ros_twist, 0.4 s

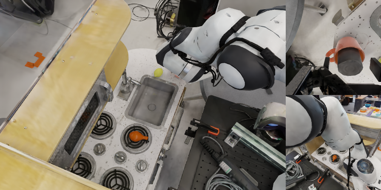R 508 -410 61, 24 -25 -94, 70 72 -2, 71. Camera 377 313 1044, 21 -45 -87, -91 -42 0

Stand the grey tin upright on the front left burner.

twist: {linear: {x: 0.001, y: 0.000, z: -0.001}, angular: {x: 0.00, y: 0.00, z: 0.00}}
gripper: {position: 0.072}
